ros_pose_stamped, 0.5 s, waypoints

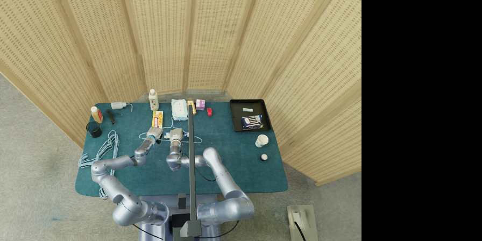R 458 44 123, 1 23 -97, 100 -7 0, 26, tips -11 96 124, -22 122 147, -25 78 87, -35 84 69, -49 88 54. L 465 143 123, -4 -25 -97, 99 -12 -1, 4, tips -13 89 119, 0 100 153, 12 71 98, 28 78 86, 43 81 74. Camera -102 38 1413, 49 -2 -87, 0 -100 2
right_pose: {position: {x: 0.4585, y: 0.0438, z: 0.1225}, orientation: {x: -0.726, y: -0.679, z: -0.083, w: 0.079}}
right_gripper: {position: 0.0264}
right_thumb: {thumb_x: -0.0105, thumb_y: 0.0960, thumb_z: 0.1244}
right_index: {index_x: -0.0225, index_y: 0.1217, index_z: 0.1467}
right_middle: {middle_x: -0.0252, middle_y: 0.0784, middle_z: 0.0866}
right_ring: {ring_x: -0.0353, ring_y: 0.0837, ring_z: 0.0687}
right_little: {little_x: -0.0487, little_y: 0.0879, little_z: 0.0543}
left_pose: {position: {x: 0.4650, y: 0.1431, z: 0.1234}, orientation: {x: 0.743, y: 0.657, z: -0.099, w: 0.083}}
left_gripper: {position: 0.0039}
left_thumb: {thumb_x: -0.0129, thumb_y: 0.0890, thumb_z: 0.1193}
left_index: {index_x: 0.0004, index_y: 0.0996, index_z: 0.1535}
left_middle: {middle_x: 0.0124, middle_y: 0.0706, middle_z: 0.0984}
left_ring: {ring_x: 0.0283, ring_y: 0.0779, ring_z: 0.0858}
left_little: {little_x: 0.0427, little_y: 0.0813, little_z: 0.0740}

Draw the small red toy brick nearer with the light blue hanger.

right_pose: {position: {x: 0.4577, y: 0.0451, z: 0.1220}, orientation: {x: -0.725, y: -0.679, z: -0.080, w: 0.083}}
right_gripper: {position: 0.0000}
right_thumb: {thumb_x: -0.0077, thumb_y: 0.0996, thumb_z: 0.1135}
right_index: {index_x: -0.0232, index_y: 0.1110, index_z: 0.1421}
left_pose: {position: {x: 0.4654, y: 0.1434, z: 0.1237}, orientation: {x: 0.743, y: 0.657, z: -0.098, w: 0.082}}
left_gripper: {position: 0.0000}
left_thumb: {thumb_x: -0.0129, thumb_y: 0.0889, thumb_z: 0.1198}
left_index: {index_x: 0.0003, index_y: 0.0997, index_z: 0.1535}
